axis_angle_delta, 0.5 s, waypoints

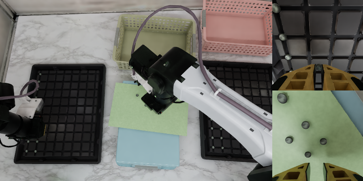R 293 -38 112, -3 -2 -100, 65 -76 -1, 18. L 226 370 47, -2 -1 -100, -4 -100 1, 7. Camera 145 32 694, 32 0 -95, -3 -100 -1

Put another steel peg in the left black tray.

right position: 0.0 1.1 -0.2; rotation: 0.24 -0.41 0.88 3.0; gripper: 1.8
left position: 0.1 1.1 -0.7; rotation: 0.67 -0.67 0.32 1.4; gripper: 0.3
